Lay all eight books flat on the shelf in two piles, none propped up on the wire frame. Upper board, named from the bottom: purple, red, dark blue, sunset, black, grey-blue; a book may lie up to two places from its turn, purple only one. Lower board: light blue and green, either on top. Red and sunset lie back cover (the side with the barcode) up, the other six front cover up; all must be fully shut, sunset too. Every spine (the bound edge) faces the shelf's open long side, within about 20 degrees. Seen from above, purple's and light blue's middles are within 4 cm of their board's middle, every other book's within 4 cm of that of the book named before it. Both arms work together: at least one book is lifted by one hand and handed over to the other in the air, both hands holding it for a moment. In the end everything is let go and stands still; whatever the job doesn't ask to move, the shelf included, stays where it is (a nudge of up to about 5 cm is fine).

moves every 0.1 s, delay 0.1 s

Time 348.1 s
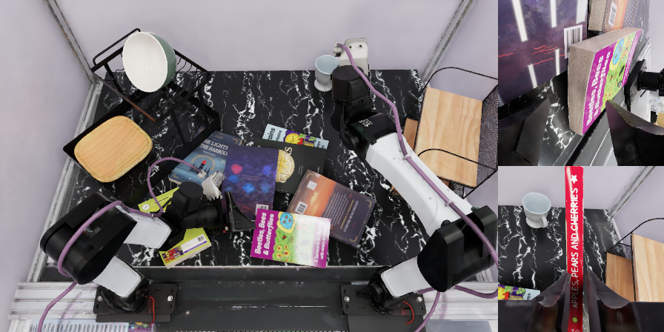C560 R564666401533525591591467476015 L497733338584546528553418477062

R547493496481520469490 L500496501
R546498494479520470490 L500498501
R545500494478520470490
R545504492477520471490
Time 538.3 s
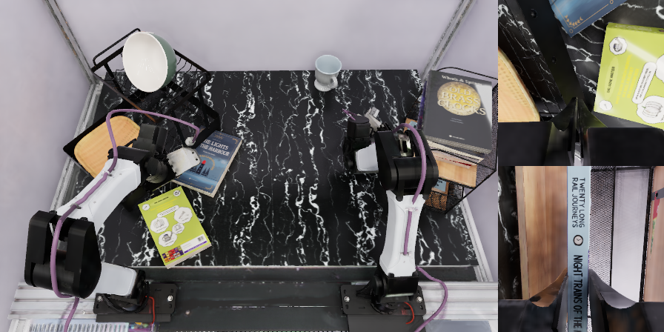C560 R617730395593516533520402493019 L434724366503593538549532419000

R504509503501497502490
R504510503501497502490
R502507503500497502490
R501504505501497502490
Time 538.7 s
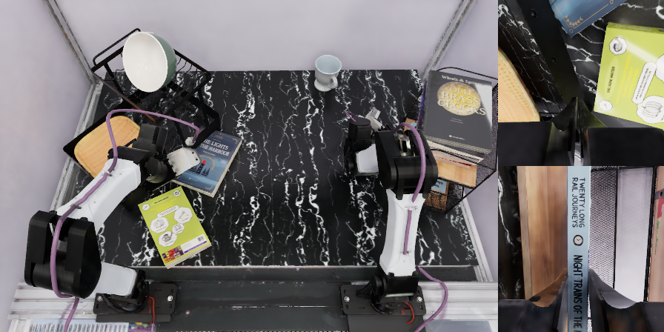C560 R618731395593516533520402492019 L434724366503593538549532419000

R500502505501497502490
R500502505501497501490
R500502505501497501490
R500502505501497501490
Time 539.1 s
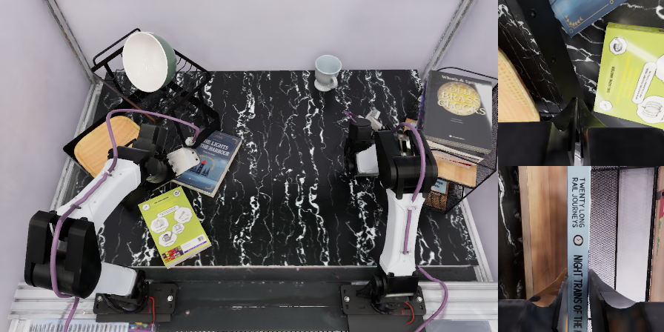C560 R619732395593516534520402492019 L434724366503593538549532419000

R500502503
R501502501
hold
hold
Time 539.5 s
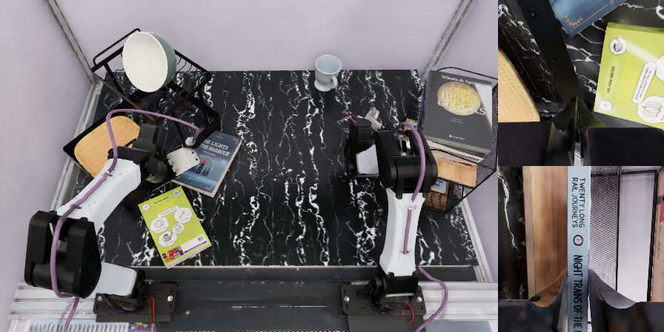C560 R619732396592517536521402492019 L434724366503593538549532419000

hold
hold
hold
R500501500500500502517
R500501500501500503517
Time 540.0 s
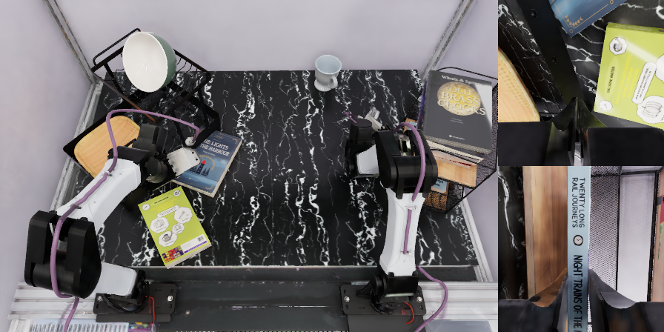C560 R619732396592517536521402492019 L434724366503593538549532419000

R500501500501500504515
R500500500502500505500
R500498501502500505500
R500495501503501506500
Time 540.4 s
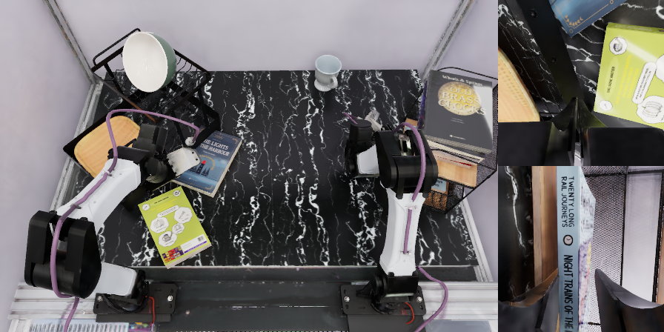C560 R619734396591519536523403493035 L434724366503593538549532419000

R500494501503501506500
R500494501503501507500
R500494502503500507500
R500494502504500508500
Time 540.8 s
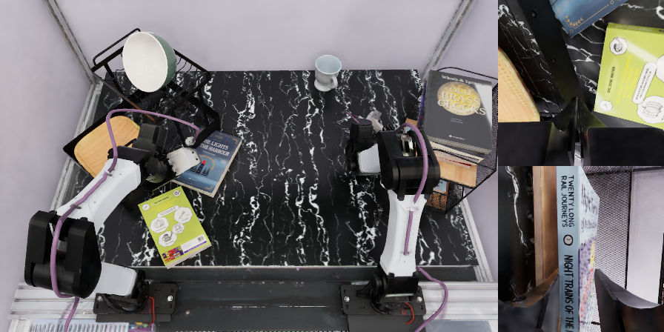C560 R619734395590522536527404491034 L434724366503592538549532419000

R500493503504500508500
R500493503504501509500
R500493503504501509500 L497508504
R500493503505501510500 L494516508500499500500
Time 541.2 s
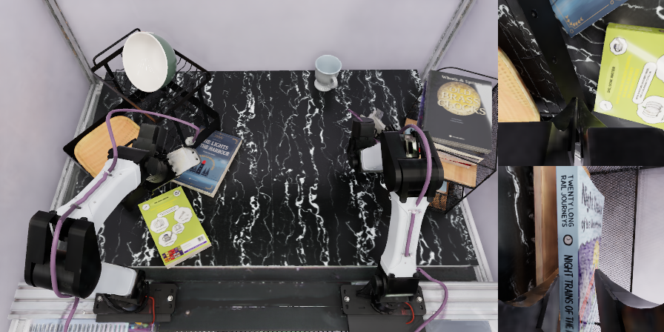C560 R619735395589527537533406489034 L434724366503592538549532419000

R500493503505500511500 L493524509
R500494503505500511500 L495532507
R499494504505500511500 L498536501497501500500
R499494504505500511500 L500538497496502499500
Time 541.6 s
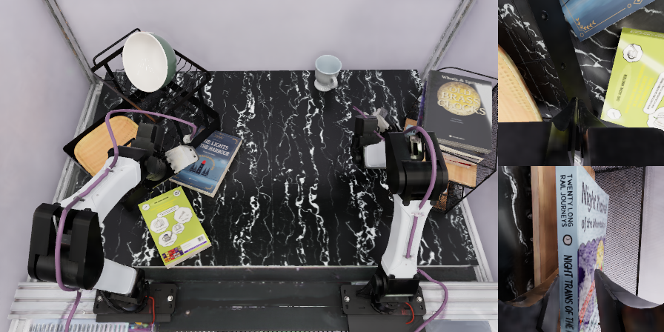C560 R619735395587532537540409486034 L432727369502592539551533420000

R495494505505500511500 L501534496497502499500
R491495506505500511500 L502531495497502498500
R480494510504500509500 L503528495497502498500
R470494514503499507500 L503527495497502498500
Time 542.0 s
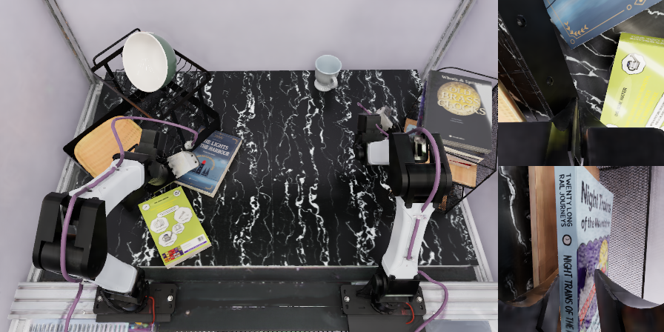C560 R620735395586537536545412483034 L431735369501593538551532420000

R458492518503499506500 L503523494497502498500
R449490521502498504500 L502519492497502498500
R459491515 L502514493497502498500
R463490503499499505500 L503514490497501498500
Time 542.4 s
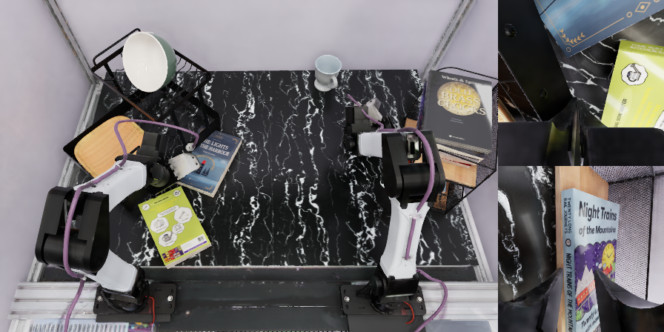C560 R611733400582540539550416481034 L431738370502593538551532420000

R466490491497498509500 L504515488497501499500
R474490490497499508500 L504515487497501499500
R467483489499495514506 L505514484496501499500
R463475488502493520506 L505512482496500498500
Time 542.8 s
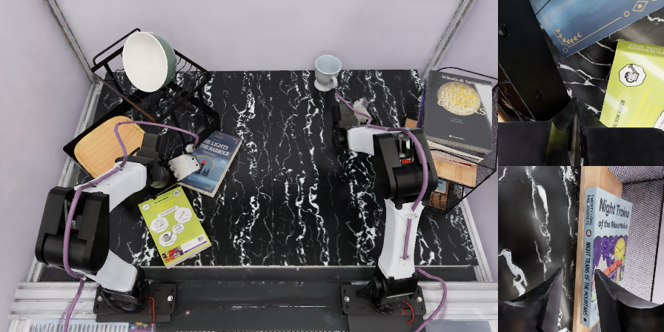C560 R601734400579547540556419485035 L431739369502593537551531420000

R458471483502491526507 L505510480494498498500
R454474477501490529500 L505509479493497497500
R451487469497489529505 L505508476492496496500
R450498464494488529500 L505507473491495496500
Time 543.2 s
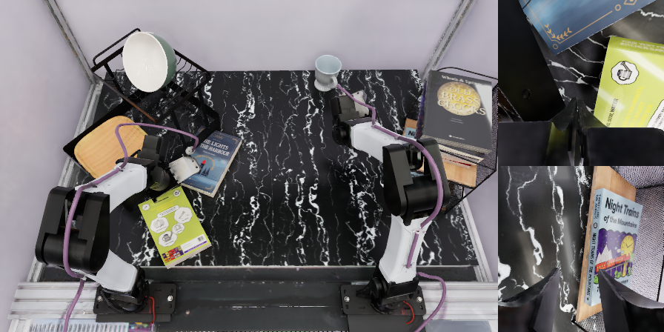C560 R591725398564559549573434486042 L431740367502594535552529420000

R461505470493491522500 L505506476492496496500
R460504471493492522500 L506506476492495495500
R457502472495492523500 L506506475491495495500
R461501473495493520500 L506506477492496495500
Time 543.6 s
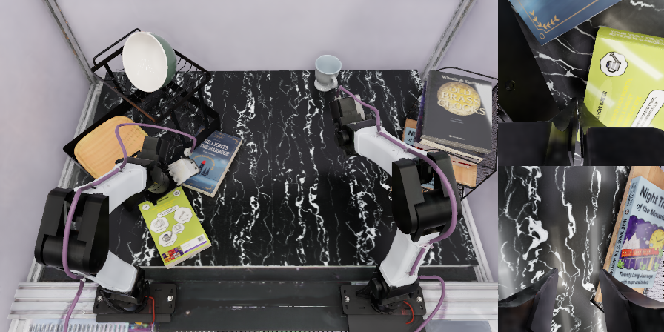C560 R582725393547571552585448494045 L431740364502595531556525421000

R456498471495492521506 L506506474491496495500
R453497473496492522506 L507506471489495494500
R458500474495493520505 L507506471489495494500
R455501472494493520500 L507507472489495494500
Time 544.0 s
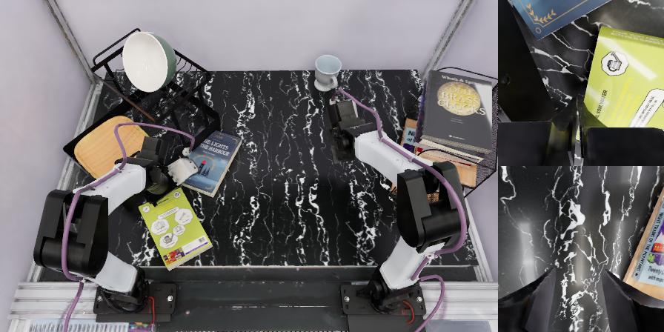C560 R570725387527580554594467502050 L432740362502596529560522423000

R452500472494493521500 L507507473489496494500
R454500472494493520500 L507507474490497494500
R451499471494492521506 L507506477491498494500
R450497472494493522506 L507506479492498495500
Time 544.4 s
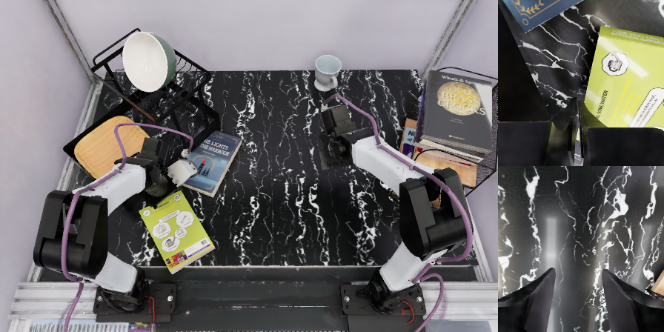C560 R558726382509585552598484509052 L432740359503597526562518424000

R452497473494493521500 L506505481493498495500
R449497473494493521500 L506505481493499496500
R447496473494492522500 L506505482493499496500
R448494475495493522500 L506505482493499496500
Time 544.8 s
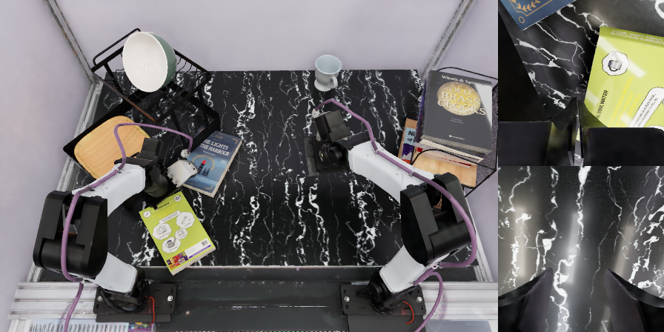C560 R548727377494587549599499515057 L432740359503597525563517424000

R446492475495492522507 L505505484494499496500
R446490475495493523507 L504505487495500497500
R446489475496492522505 L502505490497500499500
R446489474495492523500 L501504493
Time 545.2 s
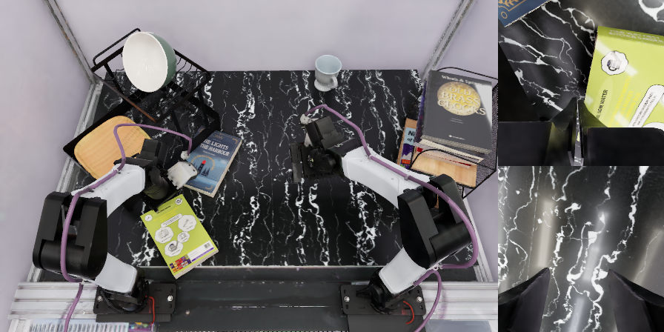C560 R533728372474586544596518522063 L434740356507598521564512424000

R445488474495492523500 L500503496
R447486475496492523500 L499502499
R446486474495492523507 L499502499
R446485473495492524507 L499502499
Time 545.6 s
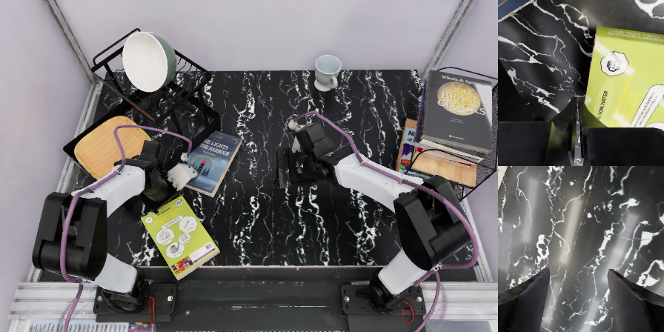C560 R520727366456581539589536527064 L434741355507598520565511424000

R448484475495492523505 L499501499
R447485474494491523500
R447486474493490524500
R451489475493491522500
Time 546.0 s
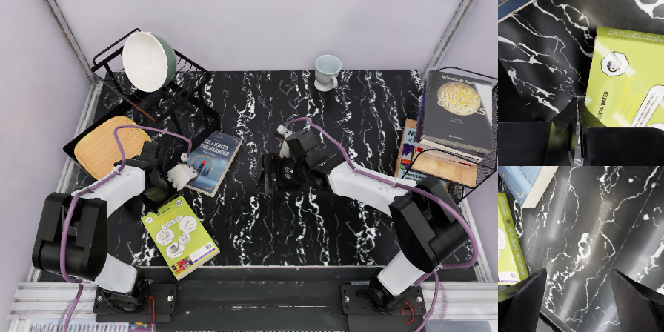C560 R507724361439572534579553531070 L434741355507598520565511424000

R451494473491490522500
R450495472491490523500
R457494476492491520500
R458494477492490521500
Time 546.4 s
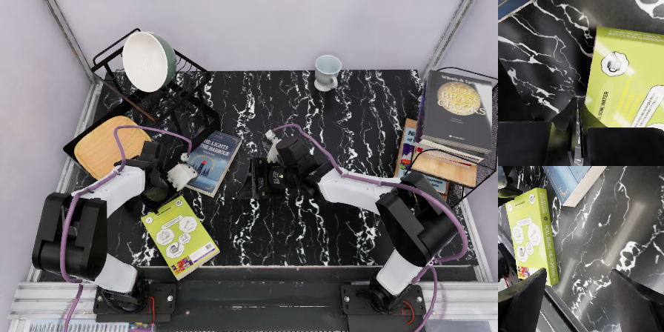C560 R494724356425561526566568533070 L434741355507598520565511424000

R457493479491490522500
R456496479491489522500
R459500477491489521500
R467497478492490517500
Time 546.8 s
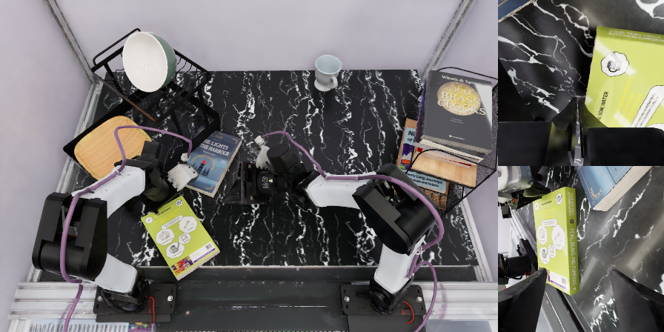C560 R484726353414548518552580531070 L434741355507598520565511424000

R472494481494491515500
R476492483496492512500
R478494484497492510500
R481496485497493507500
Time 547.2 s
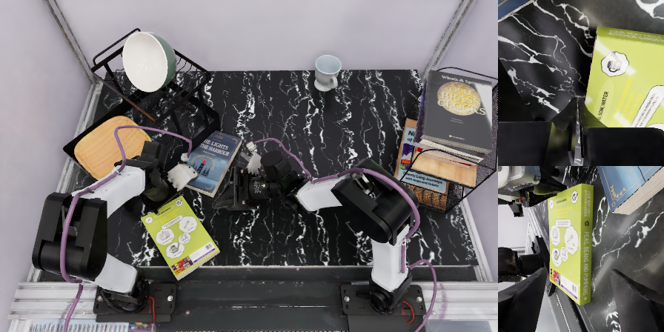C560 R477728351409540513542586529070 L434741355506598520565511425000

R482495487497493506500
R483494488498493506500
R482493489498493506500
R481493490499493506500
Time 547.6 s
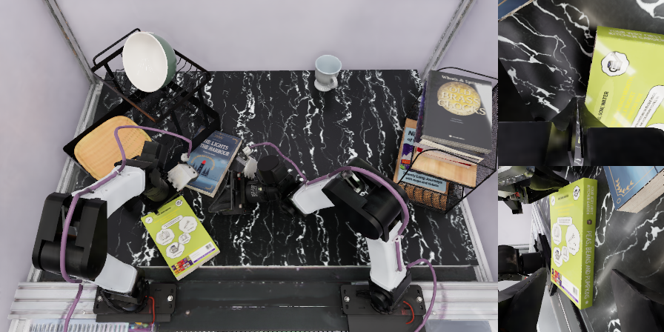C560 R474730349408537509538588528070 L434741354506598520565511425000

R483491491499494506500
R486489492499494505500
R488489492500495505500
R489489493500495504500
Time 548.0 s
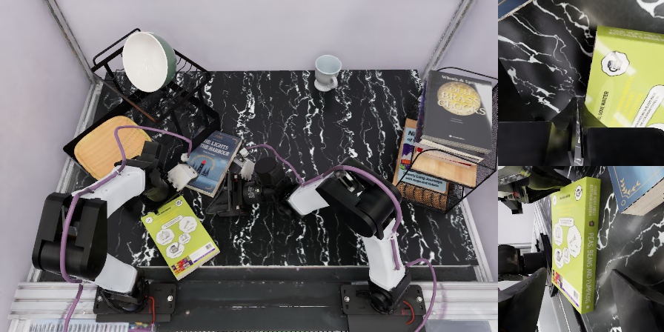C560 R473731348407535508536589528070 L433741354506598520565511425000

R490490492500495504500
R491491492499495503500
R492492493499495502500
R495495495499497501500
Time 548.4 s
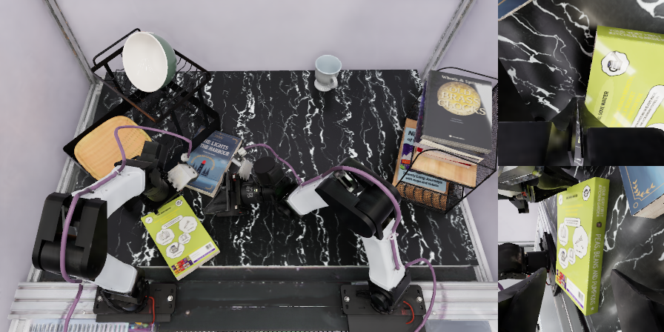C560 R471729347406533506534590528070 L433741354506598520565511425000

R498498498
R501503498
R501503499
R502504499
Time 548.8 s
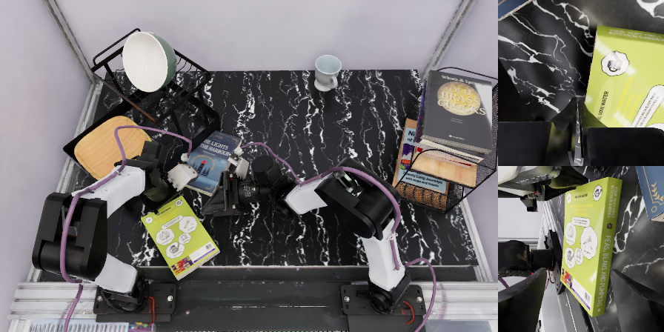C560 R469727346405531504531591529070 L433741354506598520565511425000

R501503499
R501503500
R501502500
hold
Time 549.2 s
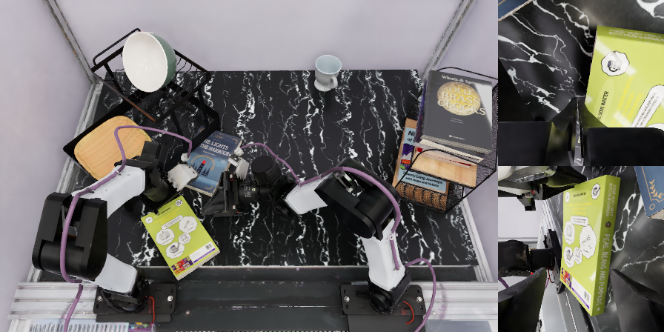C560 R470728346405532503531591529070 L433741354506598520565511425000

hold
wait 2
R496504498501504501500 L495500505
R492507495501508501500 L491500510
R493507495501508501500 L492500510
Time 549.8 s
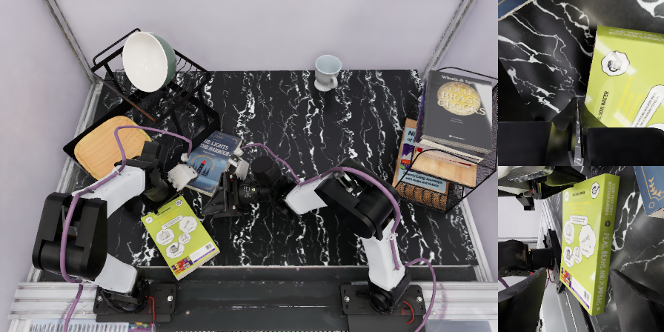C560 R469728346405532504532591528070 L433741354506598519564511424000

R497506497501507500500 L495498510
R501503504501506500500 L499495512503501498500
R503501507502505501500 L501494513504501498500
R503501506501504501500 L500482514504501498500
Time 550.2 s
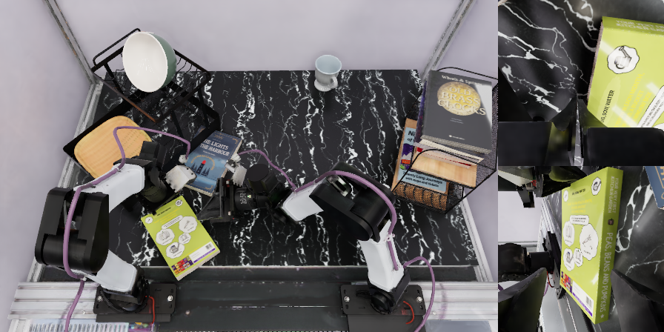C560 R467729343406532506533591527070 L431743353505599516565509424000

R503501504501503501500 L500469515505501498500
R504502504 L500458515505501498500
R503501503 L500451518507501498500
R502501503 L502445515510504499500
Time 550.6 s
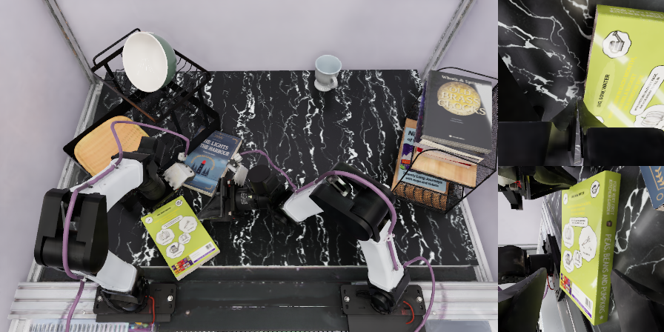C560 R467730344405531508532591527070 L431739352505599511565505424000

L503444509511506499500
L503455506510506500500
L509462497510510500500
L517467490511514500500
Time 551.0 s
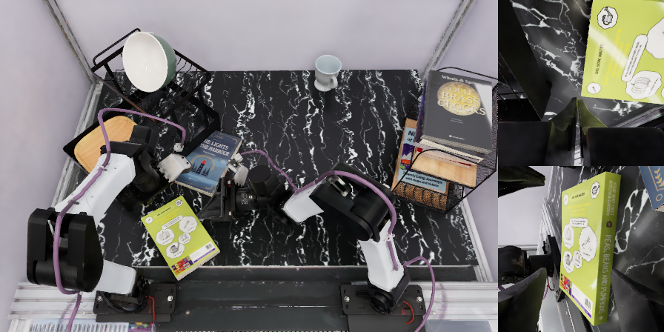C560 R467729344405531509532591527070 L431726352506599513564507423000

L520469486511516501500
L522475481512516500500
L522485477509515499500
L521494475507513499500
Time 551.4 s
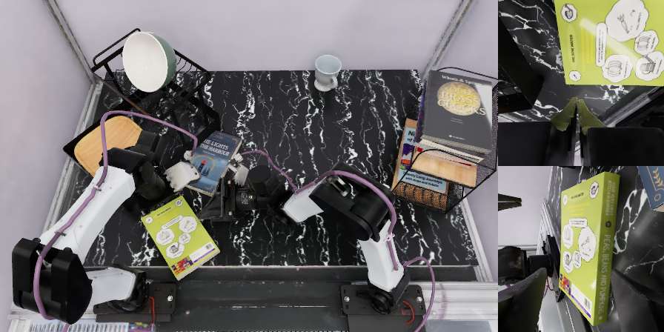C560 R467730344405531509532591527070 L437717344509598517552510415000

L522499475506511499500
L524502476506509497500
L524504477506508497500
L525508479506507497500
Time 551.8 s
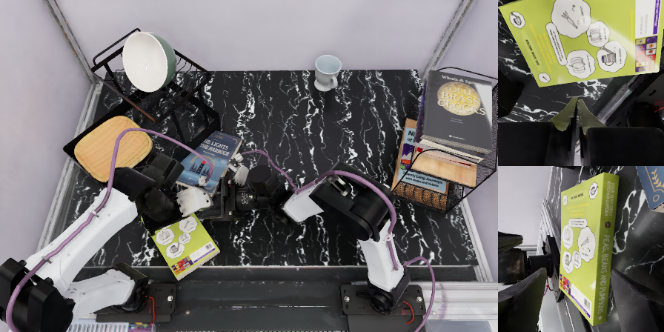C560 R468730344405531509532591527070 L444718330511599513535508407000

L526511480506507498500
L527513482505507499500
L524512480507507498500
L522509478509506496500
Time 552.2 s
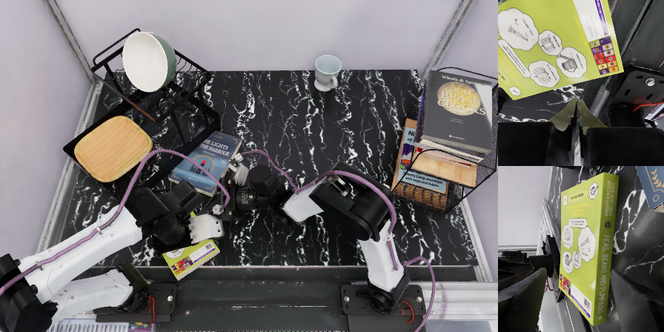C560 R468730344405531509532591527070 L449722319510599508523505403000

L519508480510505495500
L515514484510503493500
L510521489509501492500
L509519497508499491500
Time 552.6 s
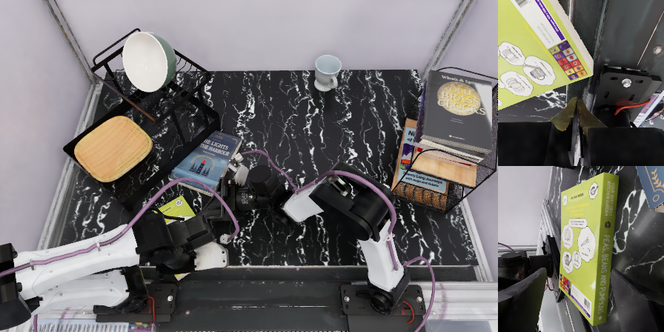C560 R468730344405531509532591527070 L451727307508599507509507401000

L514516506508497490500
L521513512508496489500
L522510514508497490500
L521506513507498490500
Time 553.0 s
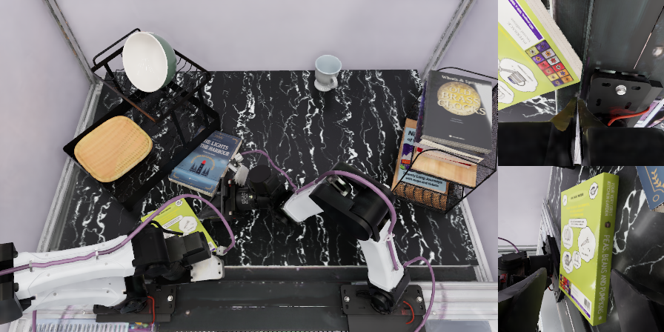C560 R468730344405531509532591527070 L448733305507599508509508401000

L522501513507499490500
L521499513507499490500
L519499512507499491500
L517499512507499492500
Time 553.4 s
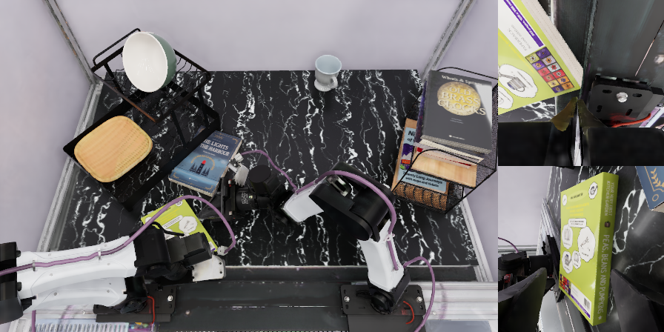C560 R468730344405531509533591527070 L449734305509599509510508401000

L516499511506499492500
L514499508505500493500
L511505506503500495500
L507511503502500497500
